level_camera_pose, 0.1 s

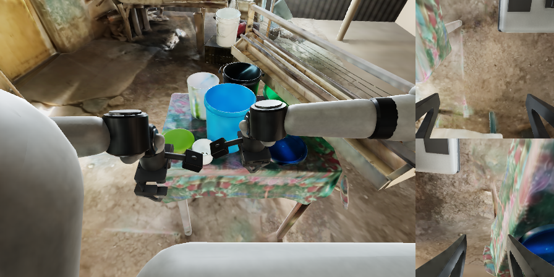R 124 471 352, 10 100 3, -9 -2 100, 39. L -119 454 283, 0 100 0, -1 0 -100, 89. Base. Camera 625, 0 72 69, 100 0 0
R531618338510600503491498600039 L470614321500600500499500400089 B500500500

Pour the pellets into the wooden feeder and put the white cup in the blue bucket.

R525619342512599504490497599040
